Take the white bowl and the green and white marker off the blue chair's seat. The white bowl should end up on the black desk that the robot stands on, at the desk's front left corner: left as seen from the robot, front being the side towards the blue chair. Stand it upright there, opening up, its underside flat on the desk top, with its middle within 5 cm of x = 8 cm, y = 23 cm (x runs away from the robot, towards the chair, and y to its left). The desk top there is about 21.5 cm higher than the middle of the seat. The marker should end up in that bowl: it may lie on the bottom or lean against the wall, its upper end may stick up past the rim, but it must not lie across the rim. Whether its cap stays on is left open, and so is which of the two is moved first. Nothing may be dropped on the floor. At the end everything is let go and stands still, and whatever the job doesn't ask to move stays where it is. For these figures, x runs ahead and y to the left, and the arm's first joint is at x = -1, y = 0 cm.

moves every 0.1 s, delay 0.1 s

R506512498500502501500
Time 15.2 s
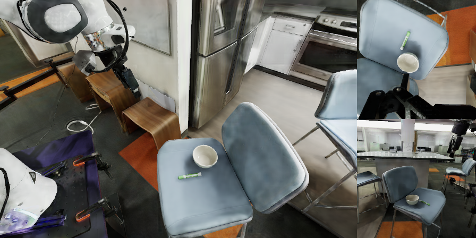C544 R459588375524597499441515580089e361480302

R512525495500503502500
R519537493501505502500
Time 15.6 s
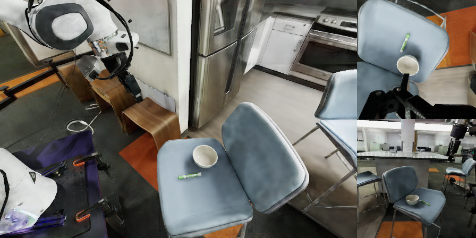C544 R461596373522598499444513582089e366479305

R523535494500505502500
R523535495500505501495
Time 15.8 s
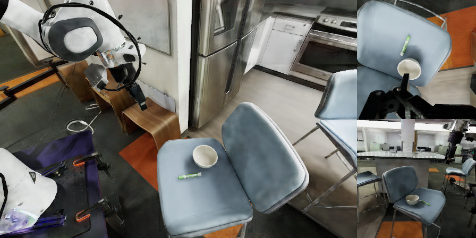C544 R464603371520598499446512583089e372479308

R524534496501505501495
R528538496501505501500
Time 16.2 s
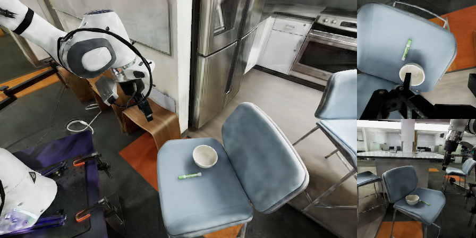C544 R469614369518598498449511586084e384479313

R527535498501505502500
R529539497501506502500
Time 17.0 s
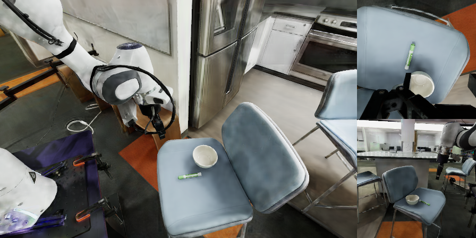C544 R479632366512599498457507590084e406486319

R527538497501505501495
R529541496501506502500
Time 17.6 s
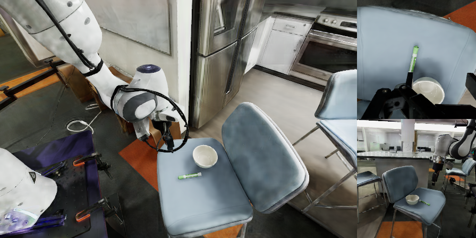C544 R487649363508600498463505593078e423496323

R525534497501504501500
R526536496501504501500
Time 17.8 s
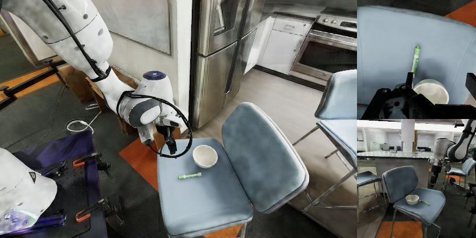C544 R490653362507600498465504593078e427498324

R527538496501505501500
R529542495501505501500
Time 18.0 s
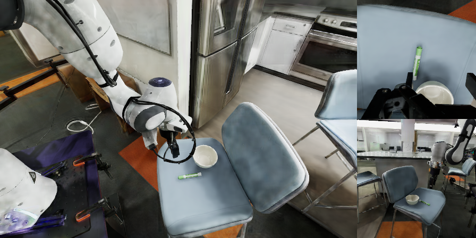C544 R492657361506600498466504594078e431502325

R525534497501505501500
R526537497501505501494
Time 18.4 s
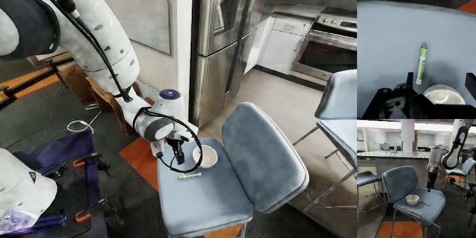C544 R497667359504600498470503595072e438511325

R524535497502505502500
R522533497502505502500
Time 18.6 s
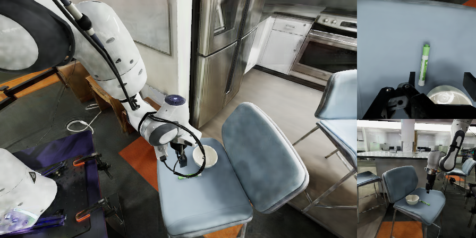C544 R501674358502600498473502596072e443517325

R519528499502504501500
R518524501502503501500
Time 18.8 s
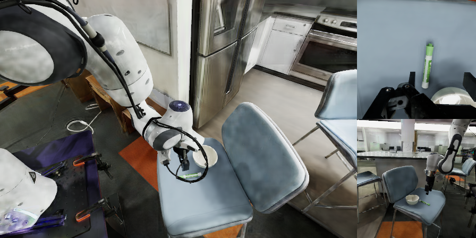C544 R502677357502600499475502597072e444519325

R516521501501503501500
R514518501
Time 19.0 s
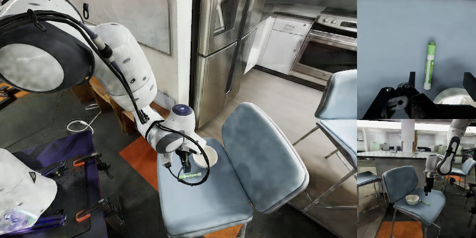C544 R504680357502600499476502597072e446522325

R512515501
R511513500501502501500
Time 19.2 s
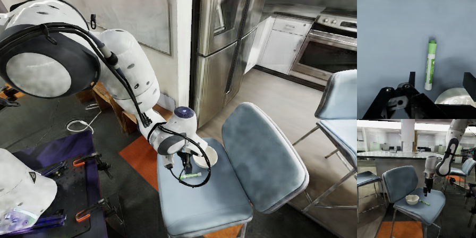C544 R505683357502600499477501597072e447525325

R510511499
R510511498
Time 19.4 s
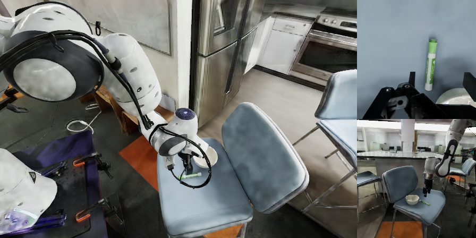C544 R506684357501600499477501597072e448526325

R509511498501501502500
R508508499
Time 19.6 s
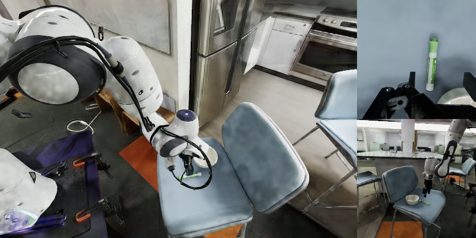C544 R507685357501600499478501598072e449528325

R506506500
R504503501
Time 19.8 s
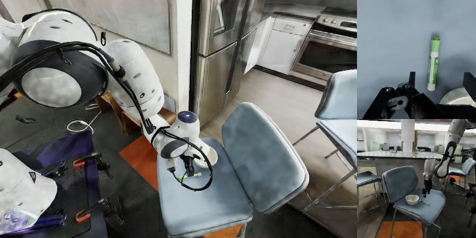C544 R508686356501600500478501598072e449529325

R503502501
R502501501
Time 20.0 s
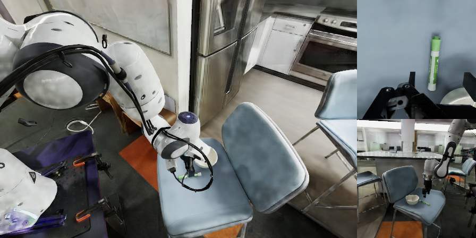C544 R508686357501600500478500598072e449529325

hold
hold
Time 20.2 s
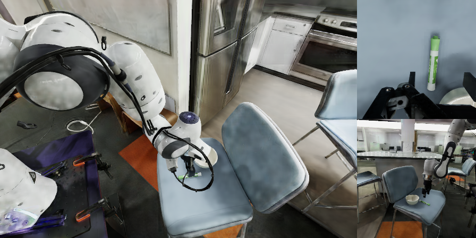C544 R508686357500600500478500598072e450529324

hold
hold
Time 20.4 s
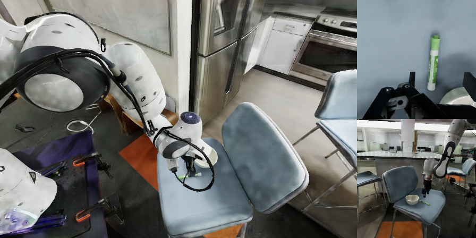C544 R509686357500600500478500598072e450530324

hold
hold
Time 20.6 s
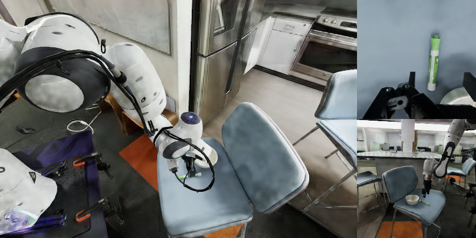C544 R509687357500600500478500598072e450530324

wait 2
R500508501500501500473
R501517502500502500473
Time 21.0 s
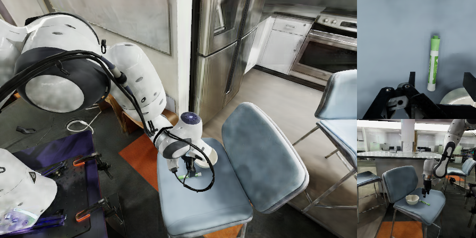C544 R508687357499600500479500598065e450530324

R502531503500502500475
R503542504500503499485
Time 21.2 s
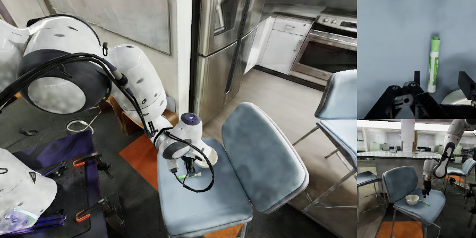C544 R508689357499600500479499598051e451532324

R504548504500502499494
R506551504500502498500
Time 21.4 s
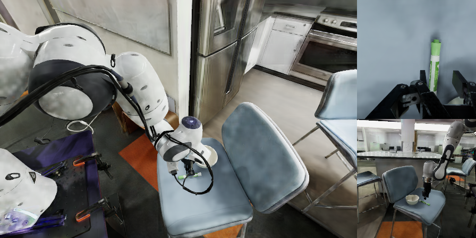C544 R507695357497600500480499598045e452537325

R508543503500502497500
R509534503500501496500
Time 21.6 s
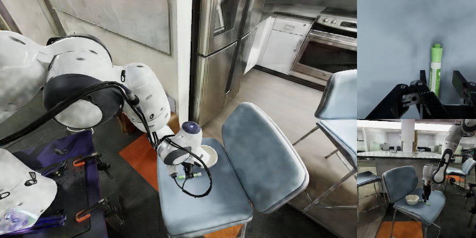C544 R507702357496600500480499598045e454543325

R510523502499501496500
R510514502499501496500
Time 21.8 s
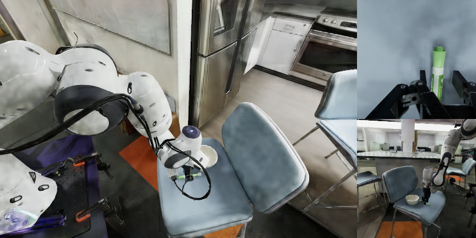C544 R507707357496600501481499598045e454547326

R509508501499501496500
R507504501499501496500
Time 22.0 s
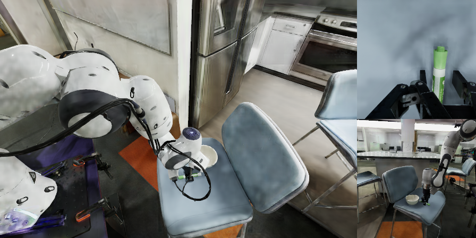C544 R507708358496600500480499598045e455548326

R507504501499501496460
R506504500500501496460
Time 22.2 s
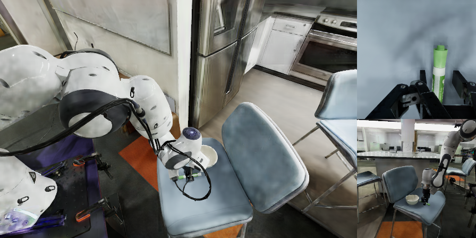C544 R508708358497600500480499598043e454548327

R505505500500501497460
R505506496499501497467
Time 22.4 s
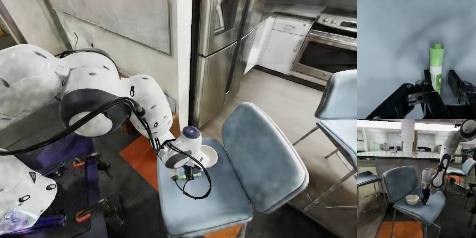C544 R508707359497600501480499598023e454548327

R504505495499501497476
R503505497499501497484
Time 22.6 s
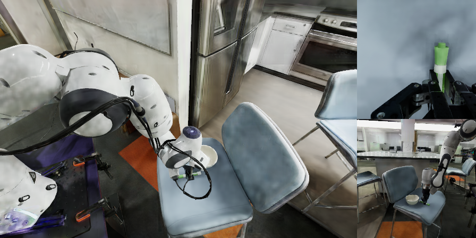C544 R508707359497600501480499598016e454548327

R503505497499501497484
R503505497499501497484
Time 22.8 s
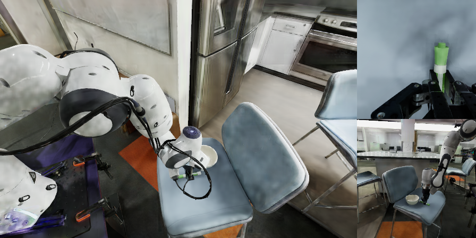C544 R508707359497600500480499598016e454548327

R503505497499501497490
R503505497499501497490
R503505497499501497490
R503505497500501497490
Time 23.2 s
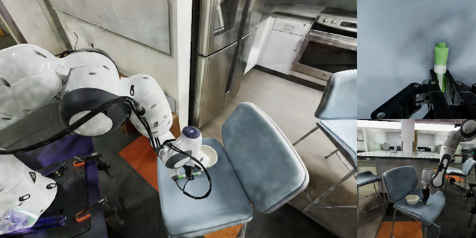C544 R508707359498600500480499598016e454548327

R502492493
R501479489
R500457487501499493490
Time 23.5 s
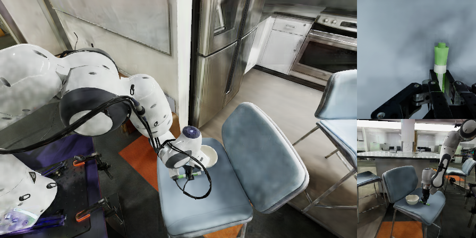C544 R509706358499600500480499598016e454547327

R498436487503497490490
R499426495505493486490
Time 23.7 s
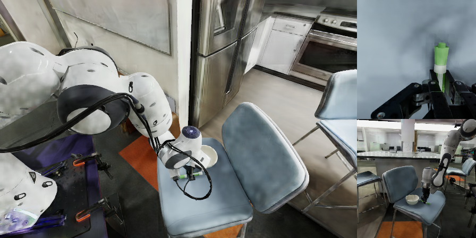C544 R512700357505600503480498598016e453542327

R500422503506489483490
R505438513506488483490
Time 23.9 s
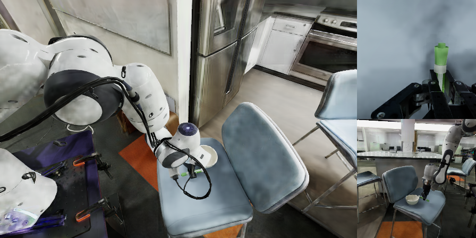C544 R514693358511599506477497597016e452536326

R510455521505489485490
R514470527504490486490
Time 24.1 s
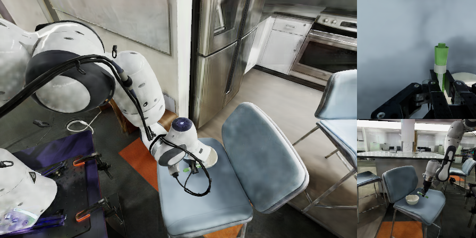C544 R516685361519598510472496596016e450532327

R520481531504490487490
R525488533504490487490
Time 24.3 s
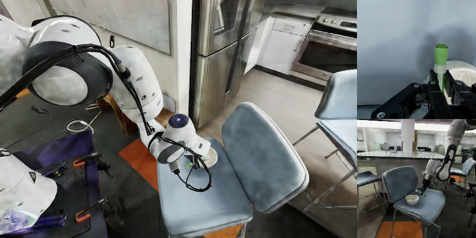C544 R519682365524596513468496595016e449531329

R529493533504491488490
R525497525503493490490
